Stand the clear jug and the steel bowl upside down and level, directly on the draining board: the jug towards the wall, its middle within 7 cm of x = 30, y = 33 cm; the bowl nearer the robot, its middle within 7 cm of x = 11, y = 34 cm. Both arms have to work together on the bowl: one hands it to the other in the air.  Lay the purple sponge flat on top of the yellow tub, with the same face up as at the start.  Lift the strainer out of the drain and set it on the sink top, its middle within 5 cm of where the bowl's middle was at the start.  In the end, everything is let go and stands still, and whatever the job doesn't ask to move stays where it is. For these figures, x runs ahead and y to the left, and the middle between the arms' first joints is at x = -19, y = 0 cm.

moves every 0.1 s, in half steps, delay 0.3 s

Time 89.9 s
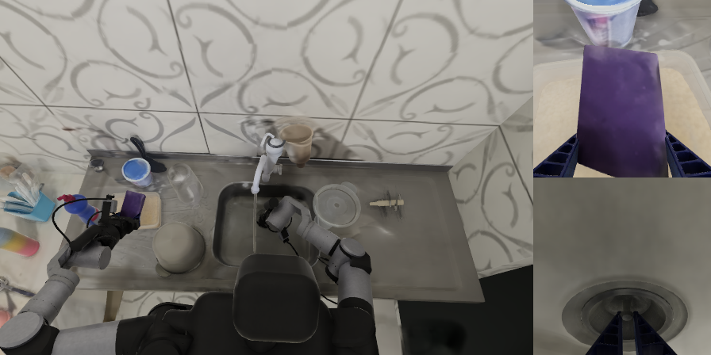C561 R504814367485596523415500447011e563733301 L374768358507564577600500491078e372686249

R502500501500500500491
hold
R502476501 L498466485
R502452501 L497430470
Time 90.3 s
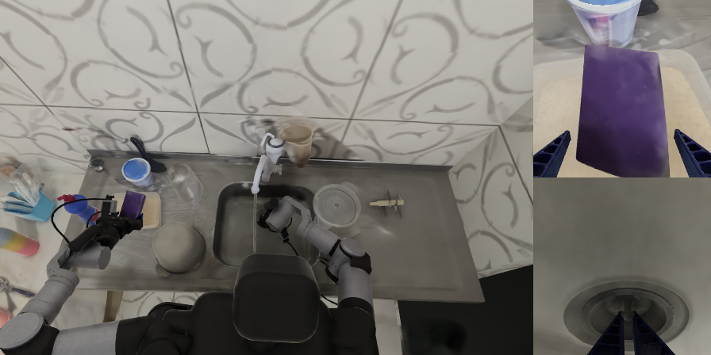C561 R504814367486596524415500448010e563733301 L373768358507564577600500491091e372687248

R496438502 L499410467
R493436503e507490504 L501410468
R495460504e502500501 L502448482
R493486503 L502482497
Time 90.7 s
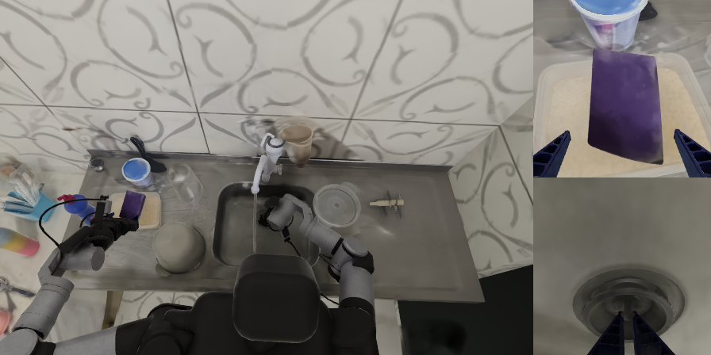C561 R505808367486596523414500448010e565732302 L372760354506564576600500492091e373688241

R497500498 L504500498
hold
hold
hold
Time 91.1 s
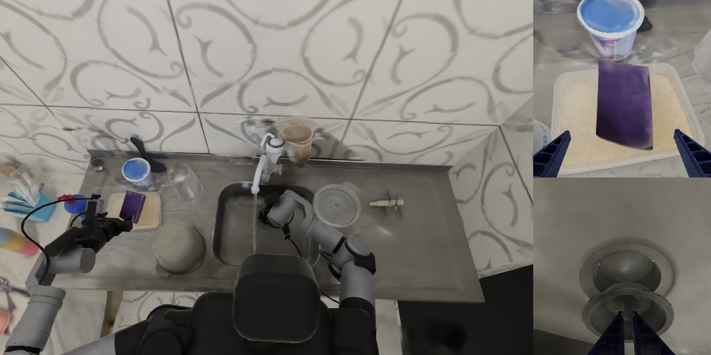C561 R505802367486596523414500448010e567731302 L372751351506564577600500492091e374688234

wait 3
R527474475
R555448449
R569436442
R564434439
R566434440
R566436440e571486457
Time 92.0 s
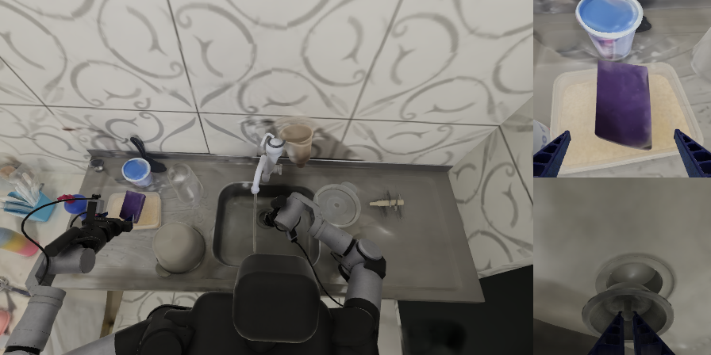C561 R512795361486596523414500448010e575730299 L373751351507564577600500491091e374688234

R566436440e568482455
R566436440
R567436441
R567436441
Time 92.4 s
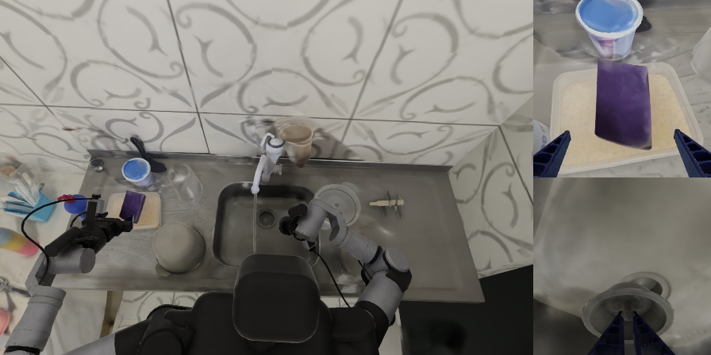C561 R526782348486596523415500448010e592726291 L373751351507564577600500491091e374688234

R549458460
R530480478
R521490482
R522488483e524468480
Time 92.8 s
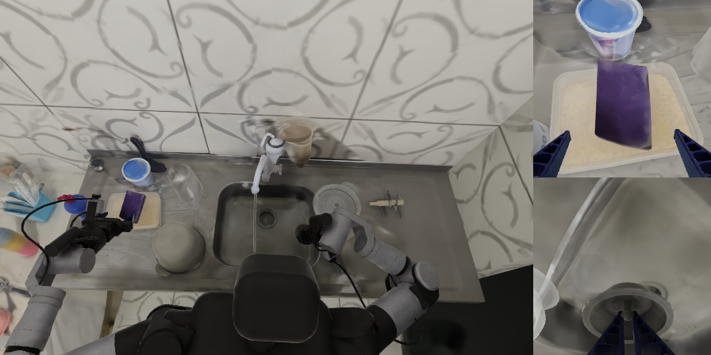C561 R539770336486596523415500448010e605718282 L373751351507564577600500491091e374688234

R522488483e524466477
R522490483
R521490482
R515492488
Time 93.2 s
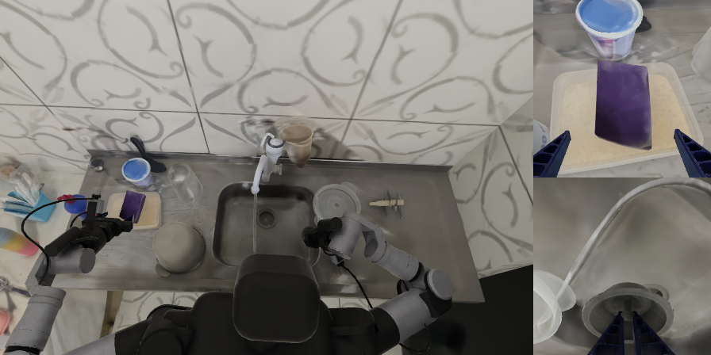C561 R544767332486596524415500448010e610714277 L373751351507564577600500491091e374688234

R516496489
R520498487500502500491
R527498484
R525498483
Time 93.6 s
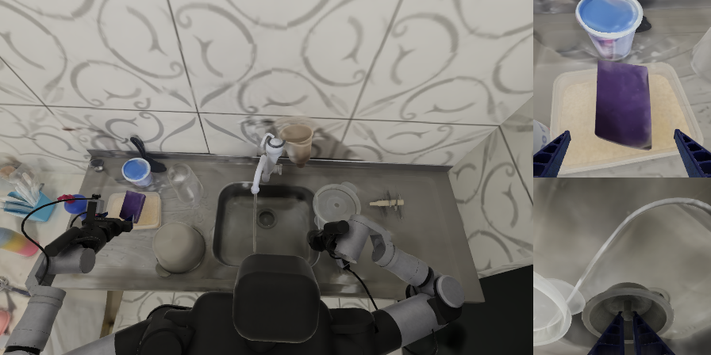C561 R548765329486596524415500448010e613710272 L373751351507564577600500491091e374688234

R525498483
R525498483500502500491
R525498483
R516500489
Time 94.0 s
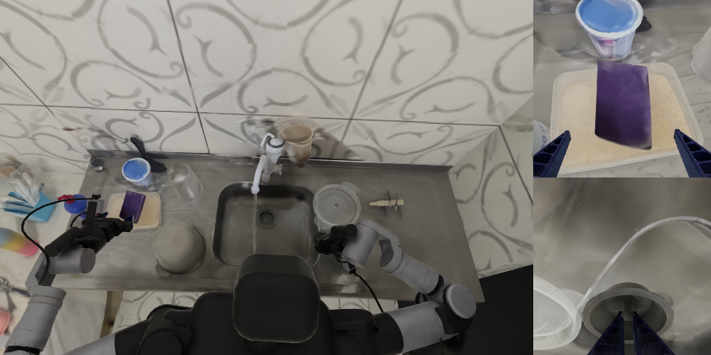C561 R552765326486596524414500449010e616706266 L373751351507564577600500491091e374688234

R518502490498502499491
R522502488
R526504485500502500491
R525506483
